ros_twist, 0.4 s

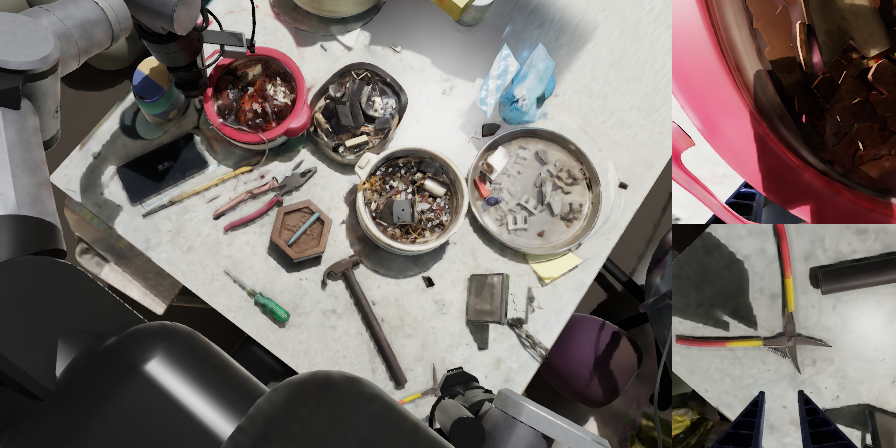R 179 -183 82, -1 0 -100, 57 82 -1, 25. L 352 518 15, 3 -2 -100, -66 -75 0, 32. Camera 163 44 889, 15 12 -98, 61 -79 0

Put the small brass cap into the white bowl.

right_twist: {linear: {x: 0.029, y: -0.027, z: 0.027}, angular: {x: 0.00, y: 0.00, z: 0.00}}
right_gripper: {position: 0.026}
left_twist: {linear: {x: 0.000, y: -0.001, z: 0.000}, angular: {x: -0.01, y: 0.00, z: 0.01}}
left_gripper: {position: 0.034}
